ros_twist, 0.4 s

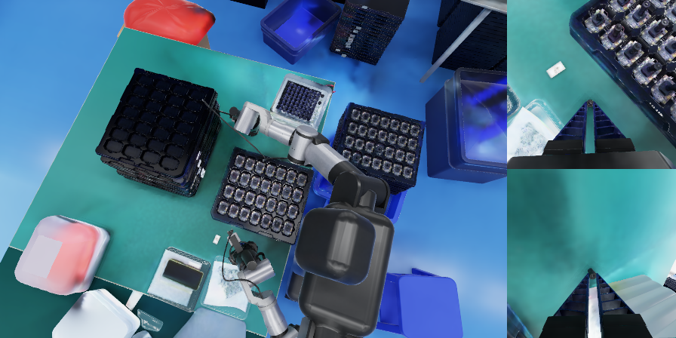R 407 -543 24, 0 -34 -94, 0 -94 34, 15. L 318 26 23, 38 -33 -86, -65 -76 0, 13. Camera 228 58 1381, 10 -27 -96, -95 -30 -1

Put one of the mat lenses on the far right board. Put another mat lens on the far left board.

right_twist: {linear: {x: 0.002, y: 0.001, z: 0.037}, angular: {x: 0.00, y: 0.00, z: 0.00}}
right_gripper: {position: 0.007}
left_twist: {linear: {x: 0.002, y: -0.003, z: 0.036}, angular: {x: 0.00, y: 0.00, z: 0.00}}
left_gripper: {position: 0.006}
